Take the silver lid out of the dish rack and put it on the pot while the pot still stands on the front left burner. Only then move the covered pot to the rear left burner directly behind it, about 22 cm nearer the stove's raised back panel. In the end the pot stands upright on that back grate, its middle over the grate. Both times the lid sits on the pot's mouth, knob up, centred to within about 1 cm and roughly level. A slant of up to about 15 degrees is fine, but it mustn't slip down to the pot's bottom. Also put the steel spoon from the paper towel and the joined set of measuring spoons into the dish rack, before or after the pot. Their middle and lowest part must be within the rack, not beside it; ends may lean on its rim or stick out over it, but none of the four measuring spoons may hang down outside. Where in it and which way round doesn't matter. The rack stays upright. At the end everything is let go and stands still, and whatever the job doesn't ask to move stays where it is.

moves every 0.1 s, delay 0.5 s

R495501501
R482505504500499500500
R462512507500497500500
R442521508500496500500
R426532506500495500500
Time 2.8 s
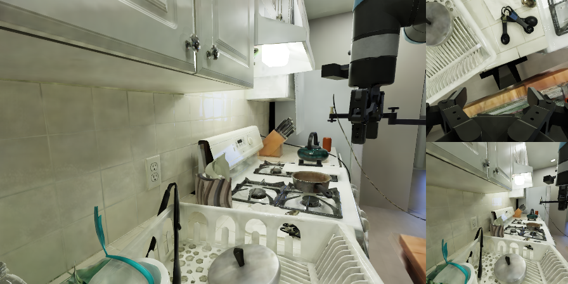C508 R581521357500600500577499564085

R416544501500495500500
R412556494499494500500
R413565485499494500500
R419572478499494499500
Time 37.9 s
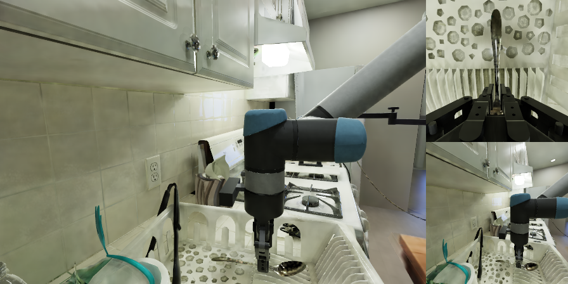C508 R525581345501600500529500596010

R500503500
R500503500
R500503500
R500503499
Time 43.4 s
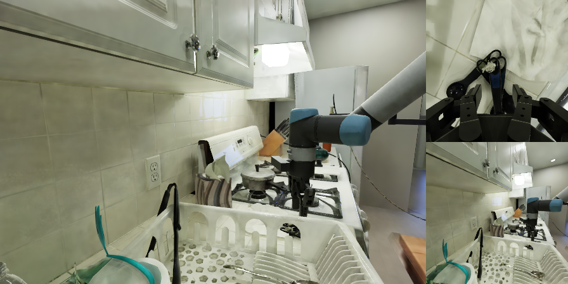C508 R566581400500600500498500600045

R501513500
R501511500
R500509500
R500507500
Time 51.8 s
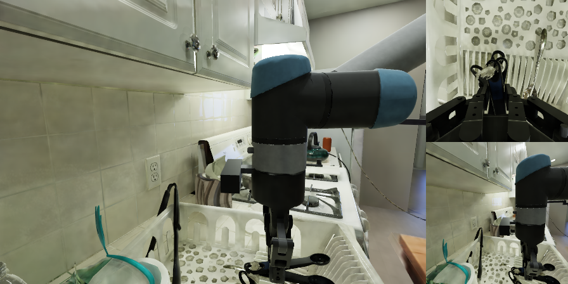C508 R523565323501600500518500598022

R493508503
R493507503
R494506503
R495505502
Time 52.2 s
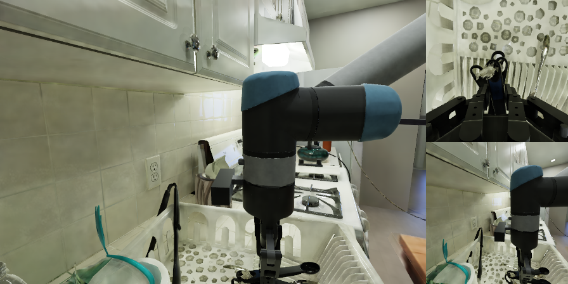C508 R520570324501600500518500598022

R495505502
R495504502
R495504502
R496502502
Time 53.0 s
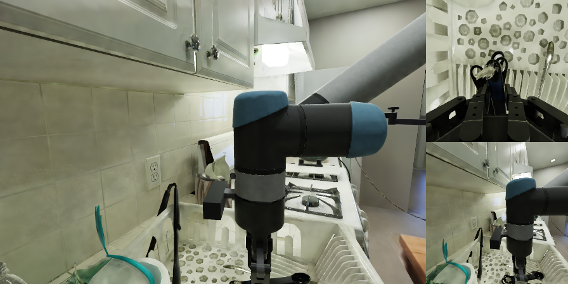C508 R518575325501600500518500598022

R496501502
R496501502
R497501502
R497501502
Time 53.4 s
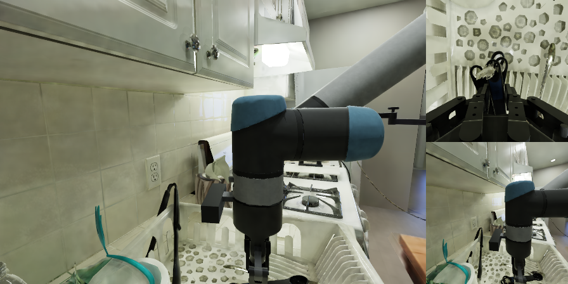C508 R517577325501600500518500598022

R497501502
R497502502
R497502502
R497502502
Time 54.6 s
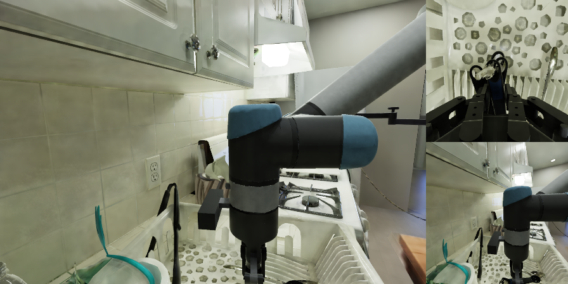C508 R516580325501600500518500598022

hold
R499499501500500500522
R499499501500500500522
R500500500500500500522
R500500500500500500514
hold
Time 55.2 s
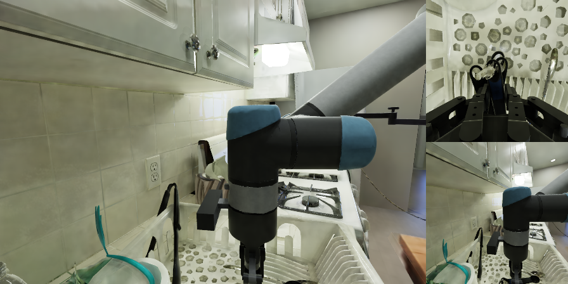C508 R515580326501600500518500598022

hold
hold
hold
hold
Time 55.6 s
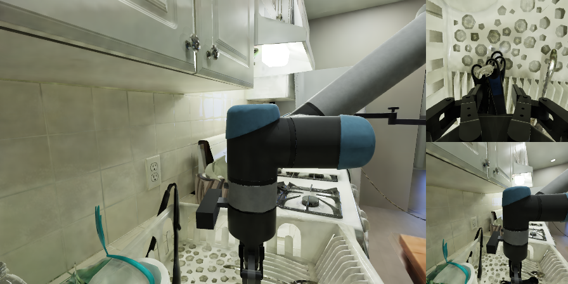C508 R515579326500600500518500598044

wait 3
R501488500
R500476500
R504458500
R508449500
R522448499
R531455499
R531468499
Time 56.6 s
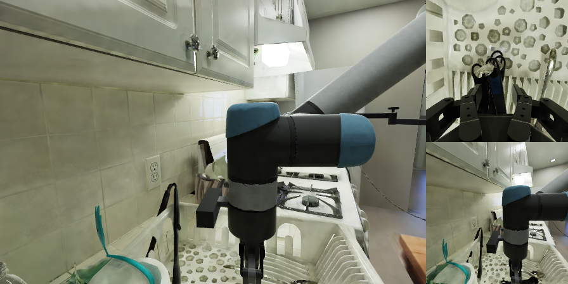C508 R515577326501600500518500598045

R523477499
R512489500
R505495500
hold
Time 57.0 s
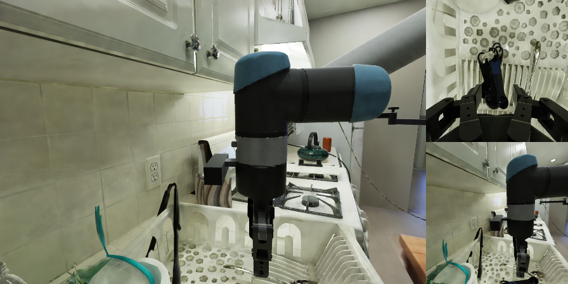C508 R520561325501600500518500598045

hold
hold
hold
hold
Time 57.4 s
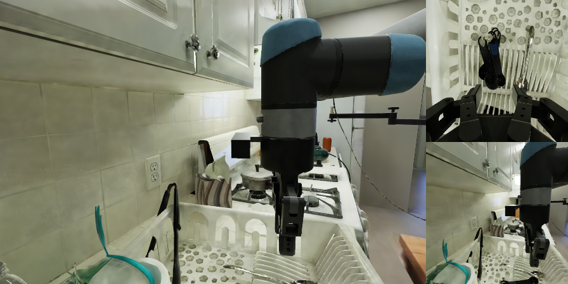C508 R528554325501600500518500598045

hold
hold
hold
hold
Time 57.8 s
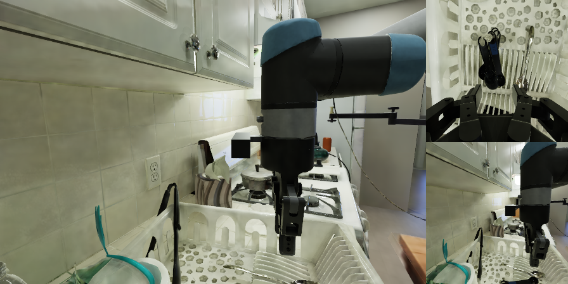C508 R528554325501600500518500598045

hold
hold
hold
hold
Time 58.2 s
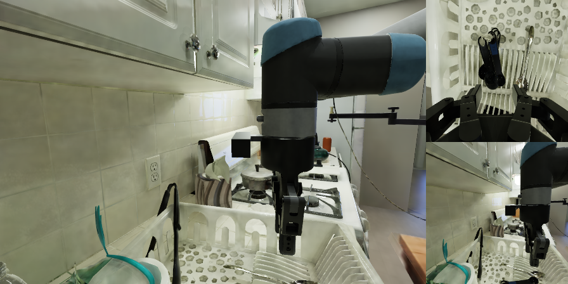C508 R528553325501600500518500598045

done
